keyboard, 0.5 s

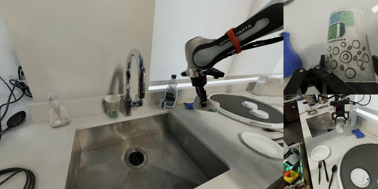R 361 286 574, 35 93 -8, -23 0 -97, 78. Camera 395, 2 40 92, 100 -5 0

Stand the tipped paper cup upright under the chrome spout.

> x1
